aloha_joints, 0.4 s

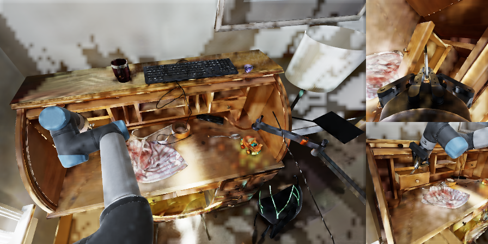R joints -166 -57 73 -142 -95 -106, 779 309 451, 59 5 -80, 70 46 54, 9. Camera 177 -14 1054, 66 -14 -74, -22 -98 -1
[-2.896, -1.001, 1.281, -2.479, -1.665, -1.850, 0.10]

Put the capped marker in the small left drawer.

[-2.893, -0.973, 1.262, -2.471, -1.664, -1.951, 0.00]
